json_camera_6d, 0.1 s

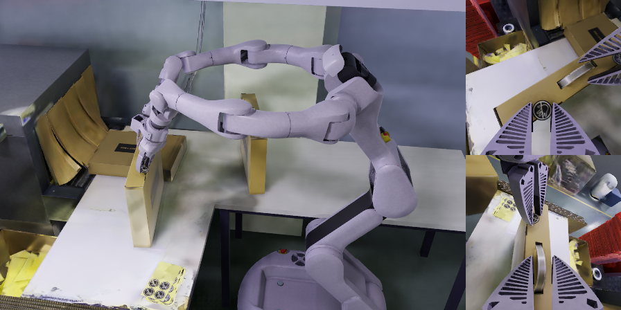R -351 -40 1902, -34 94 -1, -92 -34 -21, 36. L -337 43 1814, -34 63 70, 54 -48 69, 36. Camera 1398, 0 -83 -56
{"right": {"position": [-0.351, -0.040, 1.902], "rotation": [0.200, 0.068, -0.978, -0.917, -0.338, -0.211], "gripper": 0.036}, "left": {"position": [-0.337, 0.043, 1.814], "rotation": [-0.768, -0.615, 0.177, 0.541, -0.475, 0.694], "gripper": 0.036}}

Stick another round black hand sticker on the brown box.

{"right": {"position": [-0.351, -0.040, 1.902], "rotation": [0.199, 0.068, -0.978, -0.917, -0.339, -0.210], "gripper": 0.037}, "left": {"position": [-0.335, 0.050, 1.816], "rotation": [-0.770, -0.614, 0.176, 0.538, -0.474, 0.697], "gripper": 0.035}}
